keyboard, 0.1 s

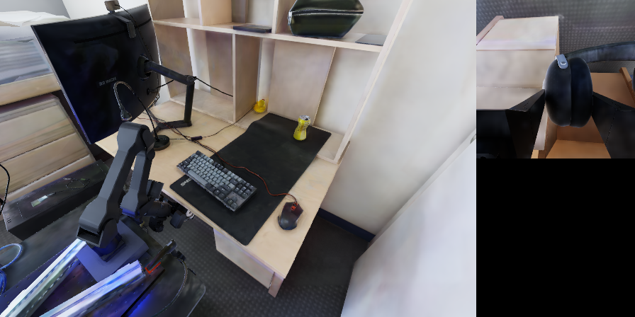R -258 736 497, 42 78 45, -78 6 62, 45. Camera 618, 0 65 76, 100 0 0

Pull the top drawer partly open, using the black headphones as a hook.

> d3 f3 s4 i1 e3 j2 x44
